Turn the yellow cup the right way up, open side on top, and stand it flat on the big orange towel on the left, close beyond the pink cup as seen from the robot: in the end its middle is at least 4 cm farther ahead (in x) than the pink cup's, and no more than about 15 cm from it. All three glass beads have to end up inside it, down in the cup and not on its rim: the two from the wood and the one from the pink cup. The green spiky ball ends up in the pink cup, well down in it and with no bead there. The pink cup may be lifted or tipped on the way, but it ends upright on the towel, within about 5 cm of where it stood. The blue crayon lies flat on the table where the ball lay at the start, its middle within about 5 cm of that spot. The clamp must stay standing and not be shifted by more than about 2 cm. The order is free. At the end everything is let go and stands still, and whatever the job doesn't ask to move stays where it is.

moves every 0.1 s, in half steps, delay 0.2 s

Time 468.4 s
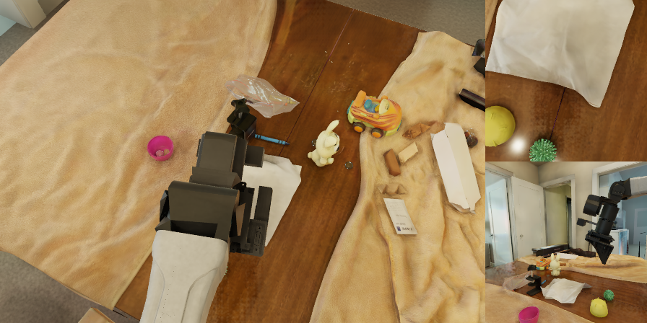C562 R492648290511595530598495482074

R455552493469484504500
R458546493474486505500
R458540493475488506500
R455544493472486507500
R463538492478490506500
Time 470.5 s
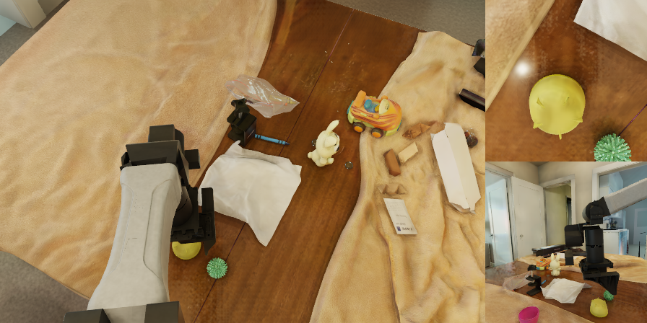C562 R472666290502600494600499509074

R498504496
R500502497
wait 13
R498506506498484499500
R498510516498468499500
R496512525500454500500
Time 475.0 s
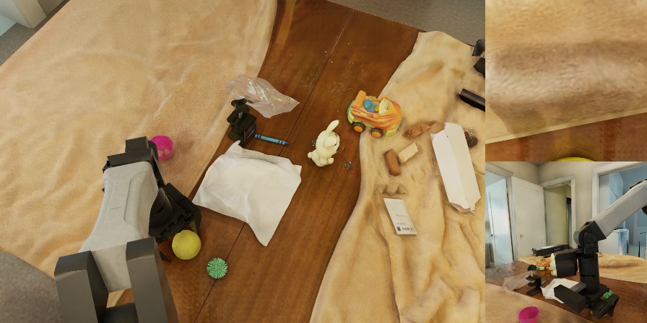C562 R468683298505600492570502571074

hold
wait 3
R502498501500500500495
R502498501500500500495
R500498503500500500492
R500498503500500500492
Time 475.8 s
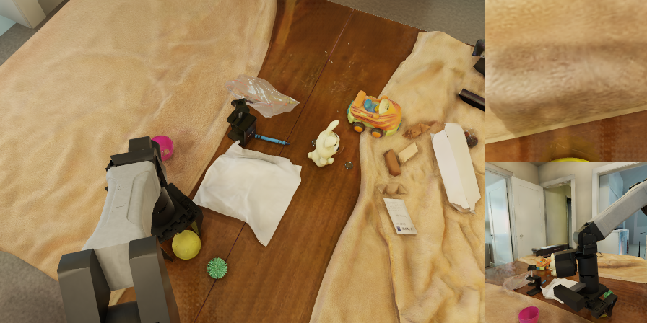C562 R469683298505600492571502570069

R500498503500500500495
R500498503502500501492
R500496503503500500492
R499496502502500501492
R499496502502498501495
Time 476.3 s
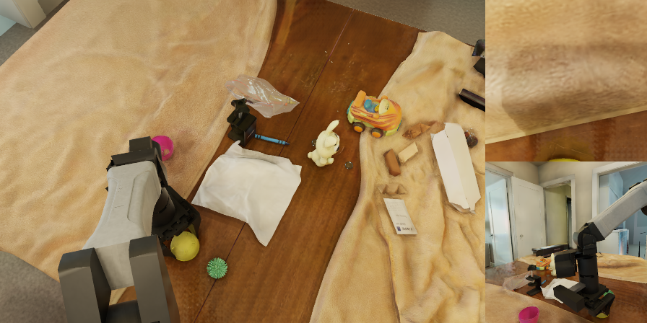C562 R469683298505600492571502570055

R499498502503498500495
R499498502503500500506
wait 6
R500470500
R500440500
R499422512504500501500
R495412534514502505500
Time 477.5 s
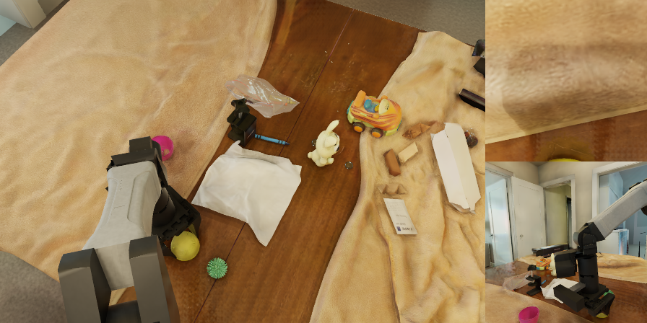C562 R469683297505599491571502570055

R488416562529508512500
R487424573535512517500
R486424585540516520500
R483424592542518524500
R478426591542518527500
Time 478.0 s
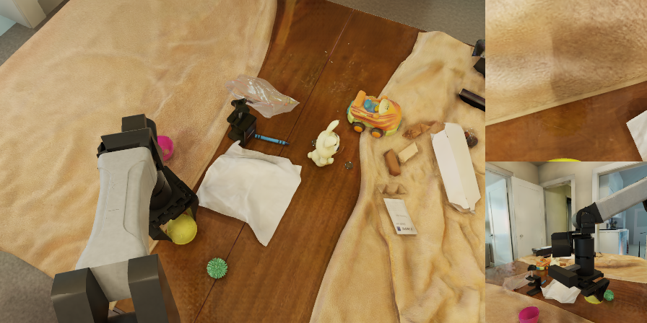C562 R469670305503600502574496568055

R477432586539518527500
R479444564530514523500
R479450564529514522500
R480452573532514524500
R482456564529512522500
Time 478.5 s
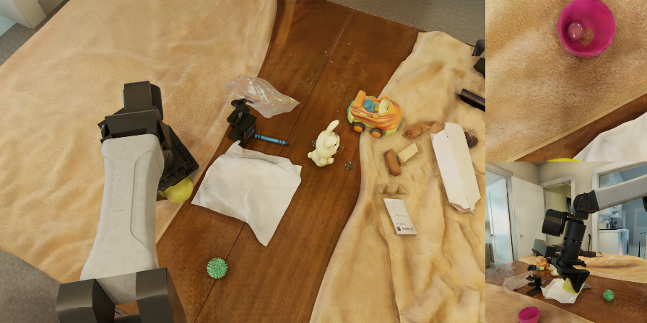C562 R466662322493596528581489557055

R483464565527512521500
R481470571529512522500
R483474562524510521500
R486486562521512521500
R484496571523512523500
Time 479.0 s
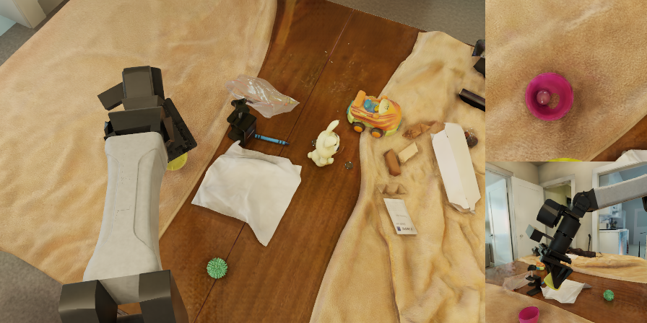C562 R463657338487585551587485547055

R486506562518510519500
R485528556514510521500
R484542563516512522500
R488550546507510518500
R490566543504510518500
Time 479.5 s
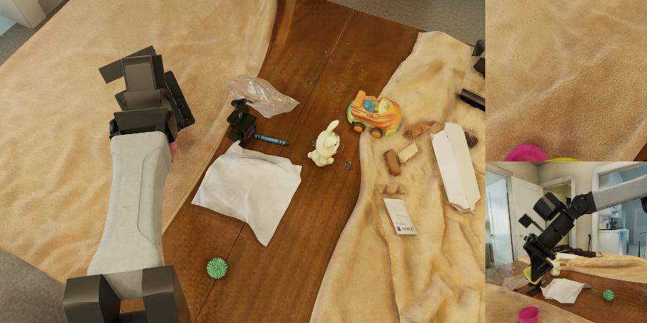C562 R461650354483567573592484536055

R489570554508510519500
R491568548508510516500
R495580546505512516500
R496584555509514517500
R498582546506512515500
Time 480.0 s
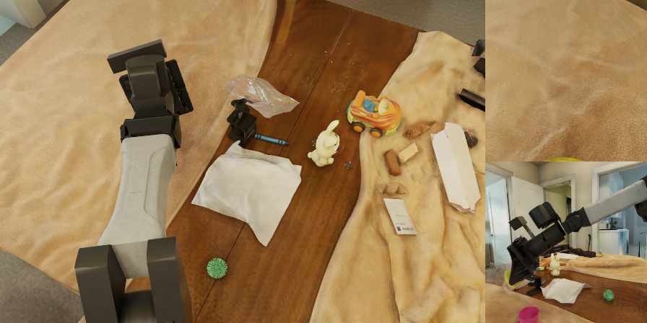C562 R458652368482549585596489527055

R496592545506512515500
R494592551511512516500
R493588545506512515500
R495590539503512515500
R497572540509514514500
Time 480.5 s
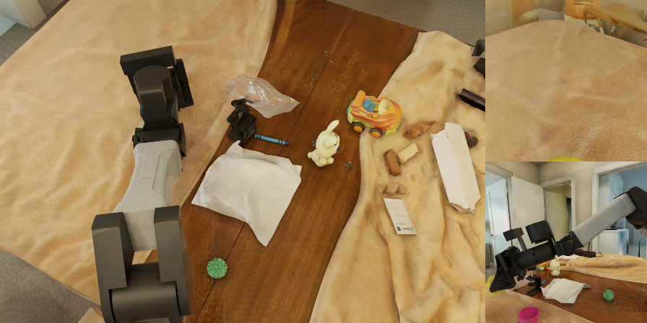C562 R457658381484529594598495519055

R499550534509512512500
R497544520501508508500
R495536514
R493534512
R492538511
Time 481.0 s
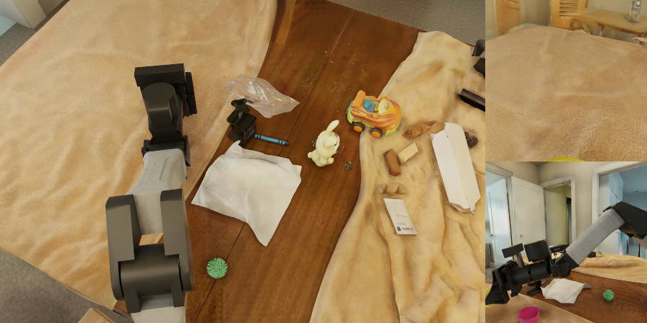C562 R458667386489522597599501511055

R490540510
R491542508
R491538508
R490538507494496498500
R489542504492496497500
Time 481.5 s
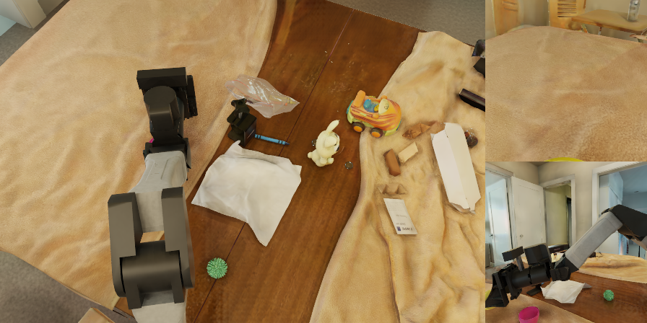C562 R458669387490521597599502510055

R488544503491494496500
R486542502490494497500
R488540503491494496500
R486534505492494497500
R488532506494494498500
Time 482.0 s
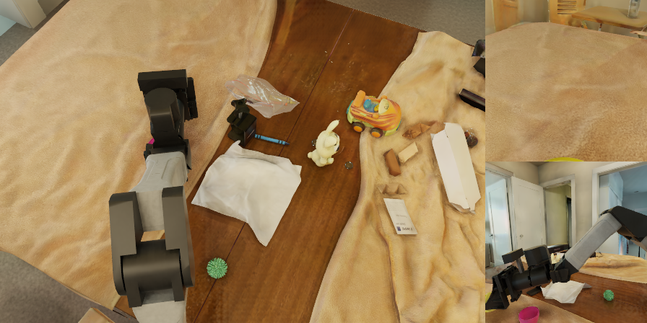C562 R458672387490523597599502510055

R488530506495494496500
R488528506495494496500
R489526502494496498500
R489516502
R489502502
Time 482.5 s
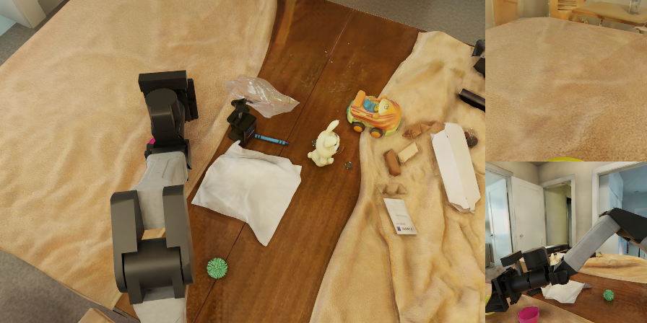C562 R458674387490524597599501510055

R493494502
R499496502
hold
hold
hold
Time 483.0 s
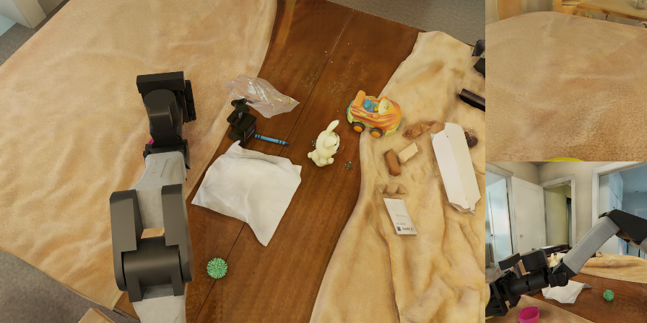C562 R456676387488526596599501512055

R503500500500500500519
R503498500500500500519
R503498500500500500512
hold
hold
hold
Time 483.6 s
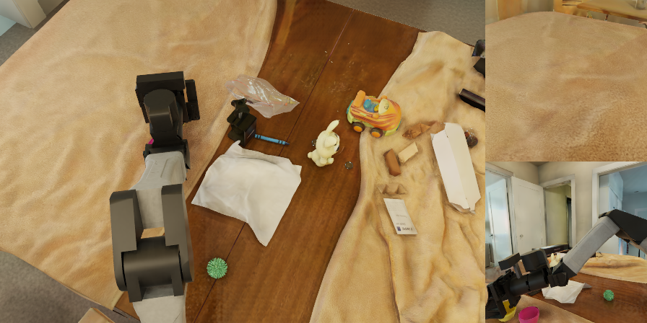C562 R456676387488526596599501512074

hold
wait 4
R500472500
R500444500
R500416500
R499382502512500501500
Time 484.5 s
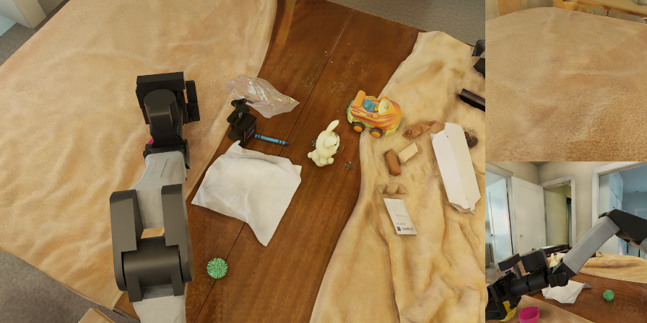C562 R456678386488529595599501512074

R498368486516500502500
R499368469516498502500
R502396438510498500500
R502434418
R501462410498498499500
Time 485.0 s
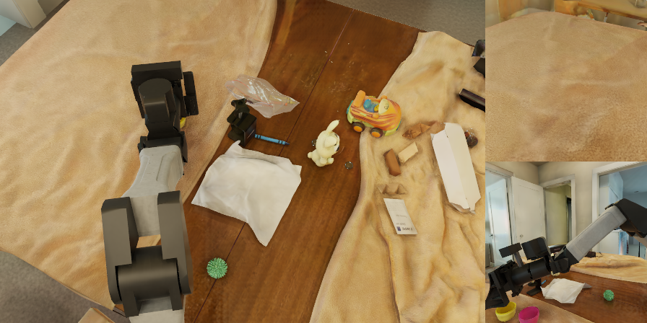C562 R457666383488529595599501513074

R497474405
R495470404498496499500
R494466402500496500500
R494464432
R495474434502498501500
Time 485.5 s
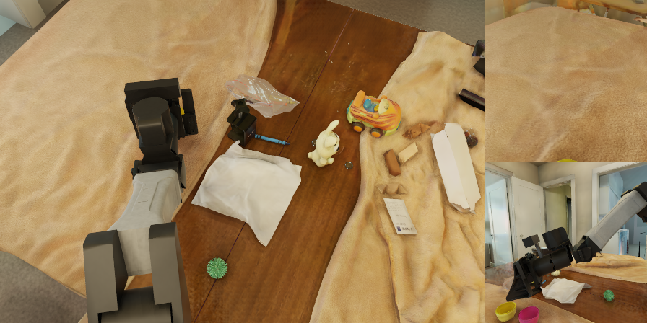C562 R458662367487532594599501513074

R495488424
R497498405497496500500
R496494429
R495500434
R495510431502498501500
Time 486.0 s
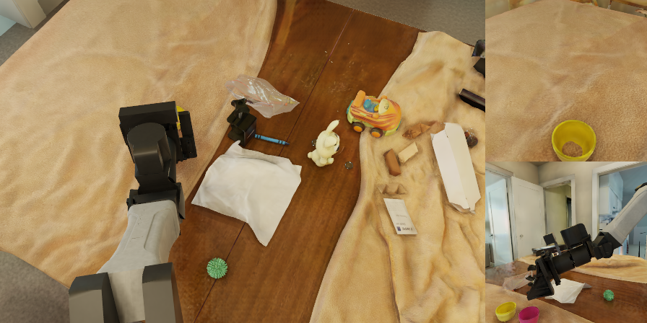C562 R458661352486535593599500515074

R495524424
R497520435497498500500
R498514446
R498506456
R497506460502498501500
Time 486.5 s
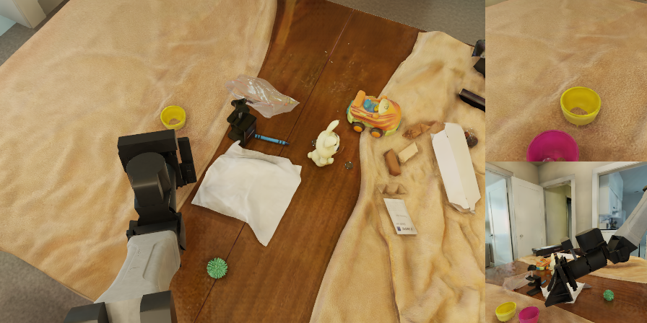C562 R458666340484537592599501517074

R497504465
R497502468
R496498472
R496500472
R496500472
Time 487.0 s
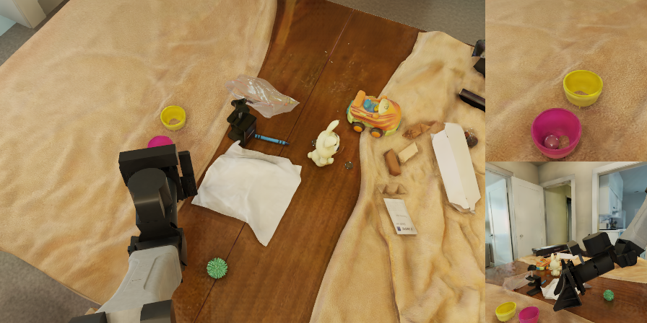C562 R458669334484538591598501517074

R496500472502500501500
R497496478
R498490483
R501488486
R501490486
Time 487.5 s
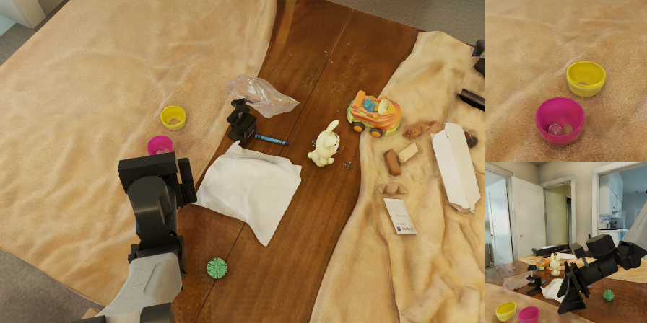C562 R457671332483538591598501518074

R501492486
R500492487
R499492492
R499494494
R501498496
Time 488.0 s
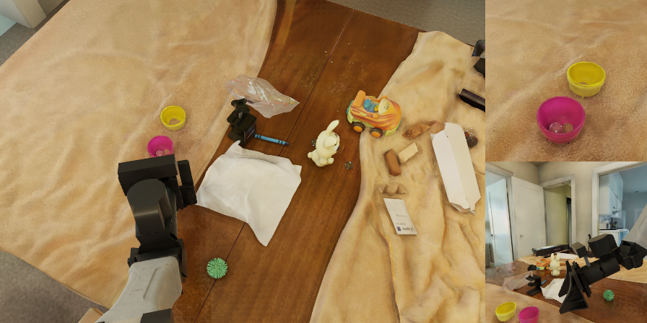C562 R457670331483537591598501518074

hold
hold
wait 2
R495514524504498501500
R488526546509496502500
R479548564509492502500
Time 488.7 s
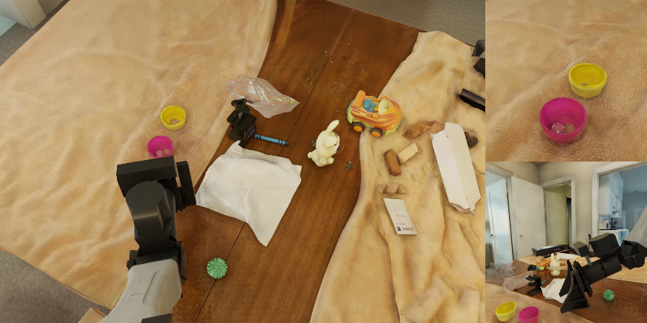C562 R457669330482535592598501518074

R476564575507490500500
R476544565507490500500
R478532566503490500500
R480524565501492498500
R482520567501494498500
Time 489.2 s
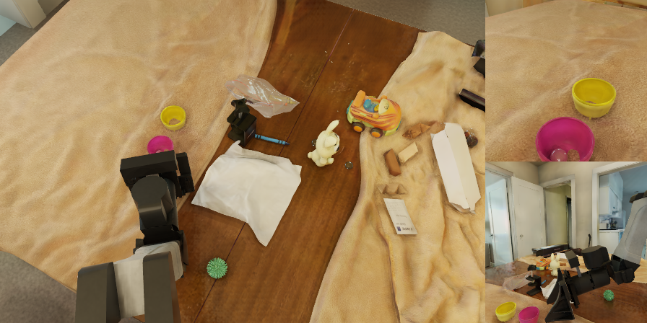C562 R454675340481527594598501520074

R486524548498494496500
R488526539495494496500
R489524537497494498500
R489522532497494498500
R491524528497494498500
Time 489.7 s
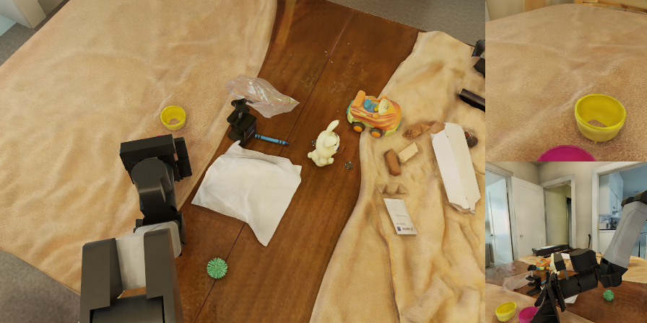C562 R452676350479525595598501521074

R492524527497496498500
R492524524497496498500
R493526522495496496500
R492526524495496496500
R495524524
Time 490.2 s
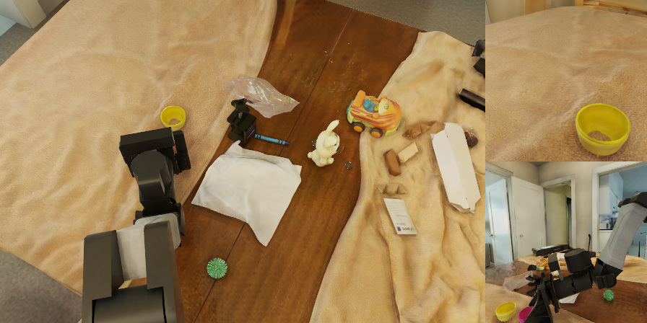C562 R451676354479525595598501521074

R497524523497500498500
R498524519
R499526514
R499526512
R499526512
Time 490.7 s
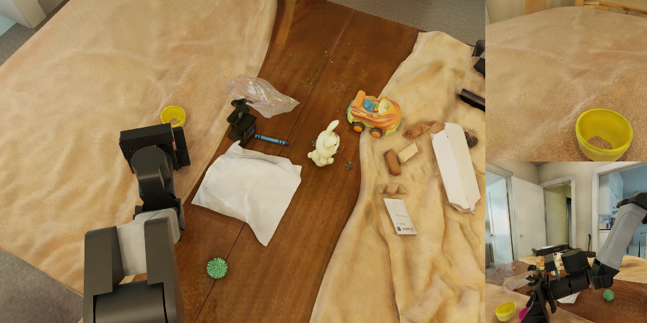C562 R451676356479525595598501521074

R499526512
R499526512
R500520507
R499510504
R499500504
R499498504
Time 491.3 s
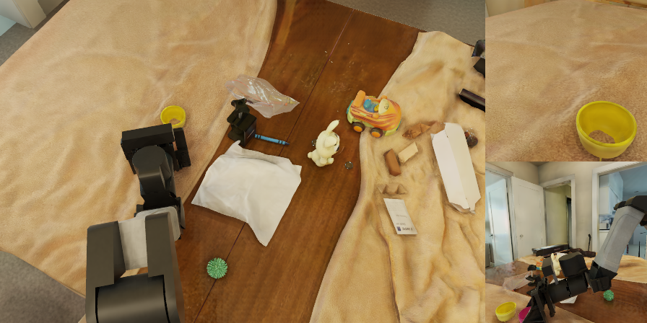C562 R451679357479527594598502521074

hold
hold
hold
hold
hold
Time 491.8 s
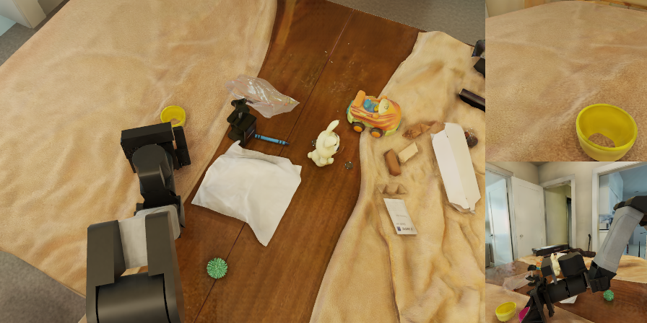C562 R451679358479526594598501521074

hold
R500500500500500500495
R500500500500500500495
R500500500500500500490
R500500500500500500490
R501500498500500500490
R500500500500500500490
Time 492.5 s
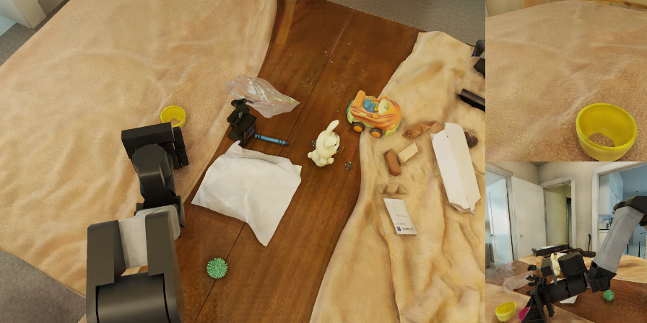C562 R451679358479527594598501521061

R501500498500500500495
R501500498500500500490
R500500500500500500495
R500500500500500500495
R500500500500500500495
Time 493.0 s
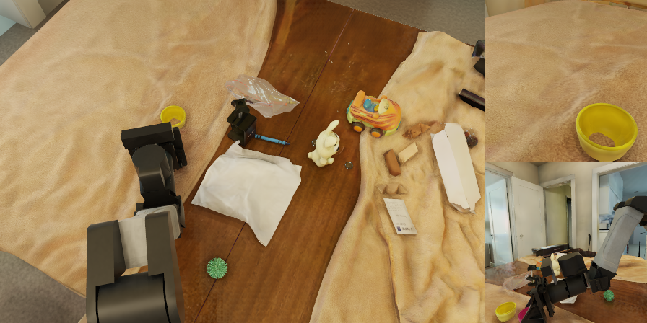C562 R451679358479527594598501521056

R500500500500500500505
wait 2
R501474498
R500446500
R502422501
R504400505
R504396518507496490500
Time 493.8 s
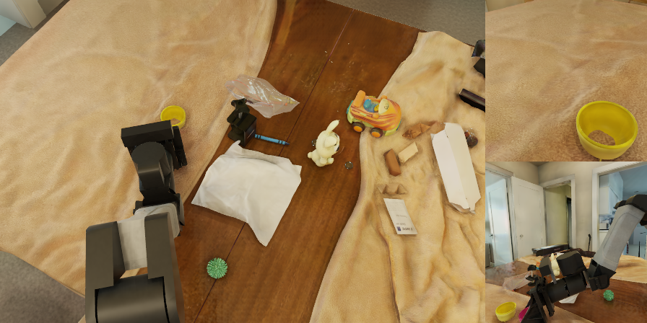C562 R451679357479531593598501521056

R505396526509490479500
R509404532510484467500
R510416530509480462500
R510424530507476458500
R511426531505474456500
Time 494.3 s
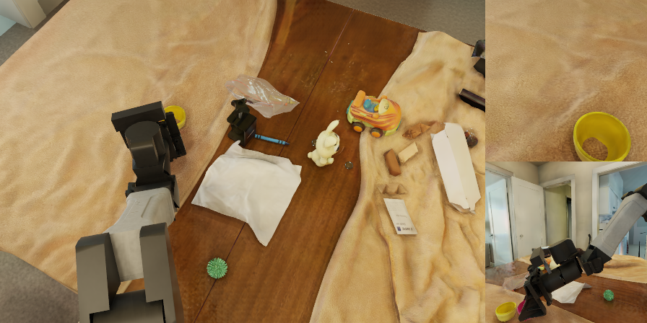C562 R452673358480541589596491526056

R513430535505474456500
R515438537504476455500
R516452535502476454500
R519470532499476452500
R520488530495478451500
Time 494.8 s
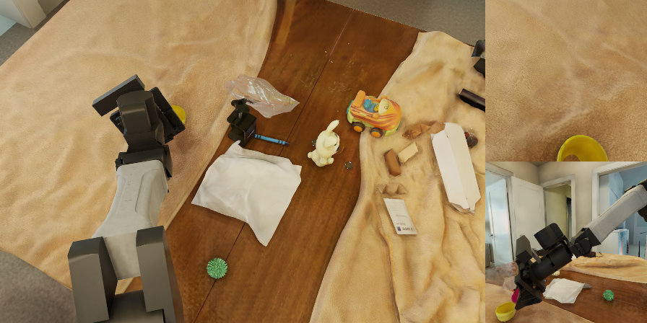C562 R453665363479551583585467541056

R520492530495478451500
R523490533498480450500
R526486535498480450500
R525488534496480449500
R522488534496480449500
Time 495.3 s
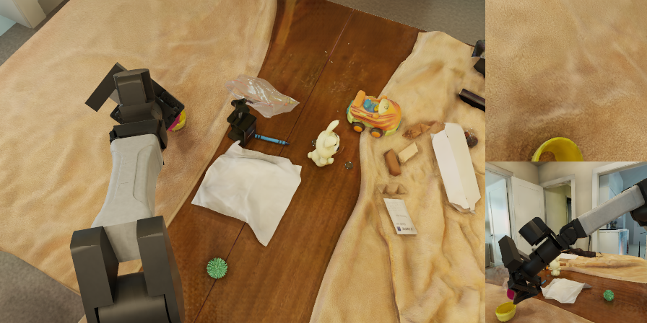C562 R456664367483562576567451556056

R520492533496480449500
R517494531496480449500
R515494527494480448500
R515496524494480448500
R513496522494480448500
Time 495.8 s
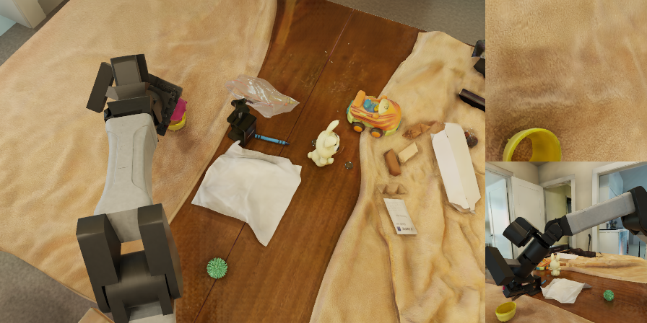C562 R461664372494573568539439569056

R514496521493480450500
R514496518492480448500
R515496517492480448500
R511496516494480448500
R508496513494480448500
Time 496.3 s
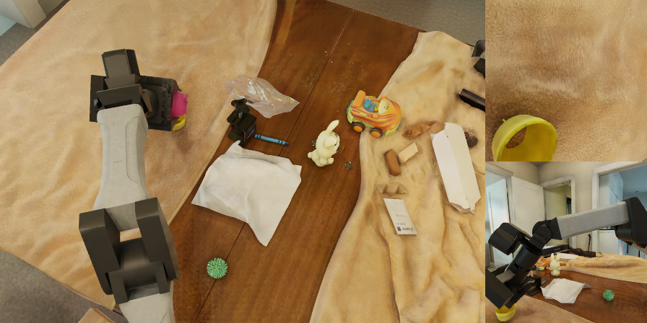C562 R462666375507578562509437577056

R506498509490480447500
R502496507490480447500
R501494508492480448500
R501492506490482447500
R500490503490482447500
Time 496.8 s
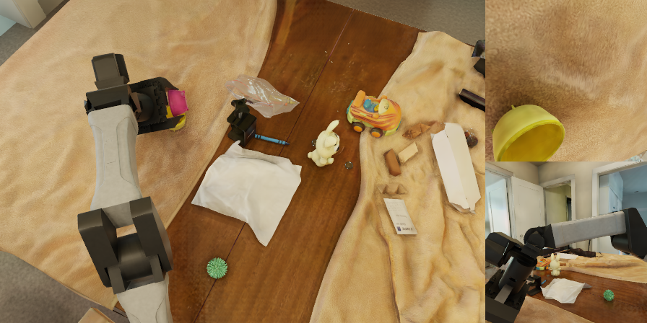C562 R463667377521578559482444581056

R500488503490482447500
R499486502490482447500
R502484501490482447500
R500484500488480446500
R501486498488480446500
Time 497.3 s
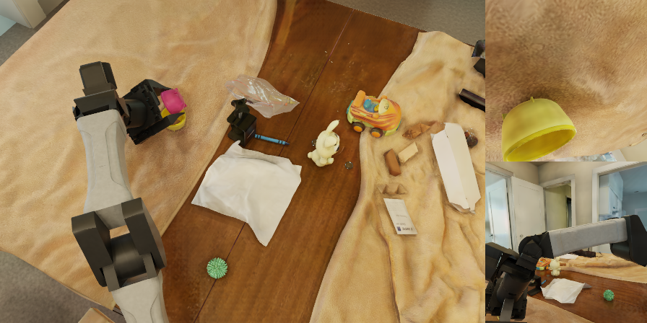C562 R461667377538573557454461580056

R502496494486488459500
R503490492491494473500
R504480498500498487500
R503484502503500492500
R502488501
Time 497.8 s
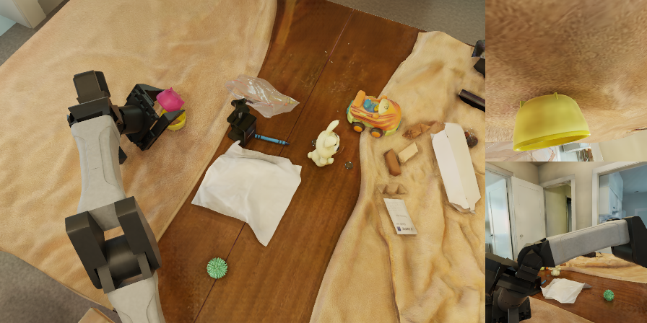C562 R461666377549567556439480577056

R503490500
R500492500
R500494500
hold
hold
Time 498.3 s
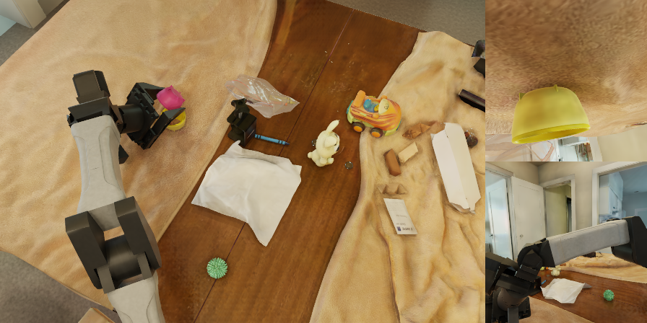C562 R461665377551565557438481576056

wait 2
R499478492503504515500
R501456486508510529500
R502452487513516542500
R501436496521518551500
R501428506529520557500
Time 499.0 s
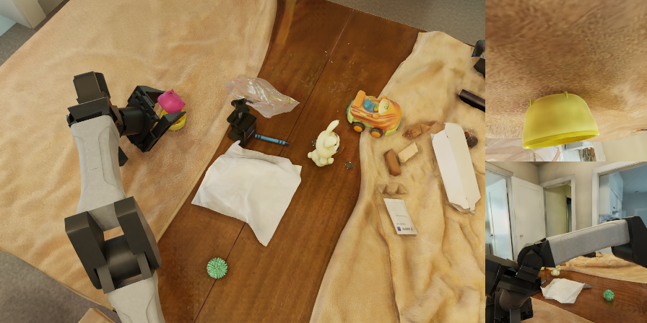C562 R462667375550568554441482578056

R506438505527522561500
R513446502526524562500
R518448503526524562500
R514450501526524562500
R511458496521522561500
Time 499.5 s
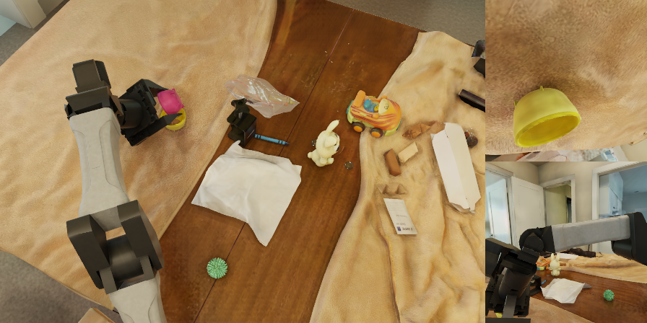C562 R461663374537575555458460582056

R504470491518522562500
R501480488517522561500
R497482485515522559500
R495480481515522559500
R491476478517522561500
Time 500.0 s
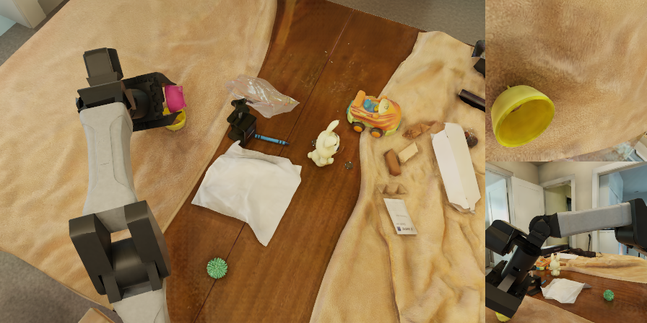C562 R462660374520577561486440579056

R490474477517522561500
R490472477515522559500
R490474477514520561500
R490478477514520561500
R491480476512520560500
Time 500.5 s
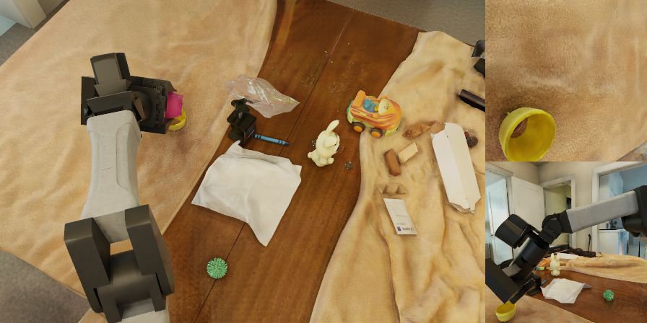C562 R460661370505574567517433572056

R488478476512520560500
R488478476512520560500
R488480476512520560500
R490480477512520560500
R488484476510520560500
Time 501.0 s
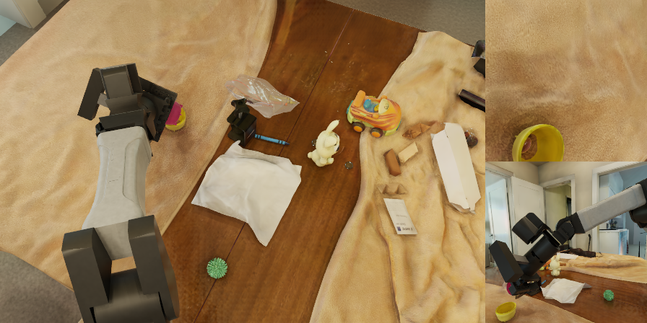C562 R458661367492566575546436562056

R487488475510520560500
R485494473510520560500
R483498472508520559500
R484502475508520559500
R485504476508520559500
